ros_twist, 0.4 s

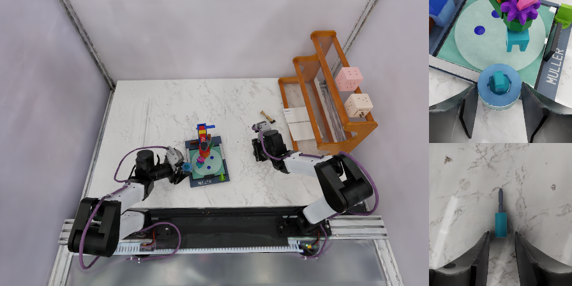R 325 -162 19, 68 26 -68, 35 -94 0, 27. L 232 152 55, 44 -82 -37, -88 -48 1, 47. Camera -167 28 953, 50 0 -87, -1 -100 -1

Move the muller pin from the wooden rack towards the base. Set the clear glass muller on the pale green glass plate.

right_twist: {linear: {x: -0.003, y: -0.003, z: -0.005}, angular: {x: 0.16, y: -0.42, z: 0.00}}
right_gripper: {position: 0.028}
left_twist: {linear: {x: 0.001, y: 0.000, z: 0.000}, angular: {x: 0.00, y: 0.00, z: 0.00}}
left_gripper: {position: 0.002}
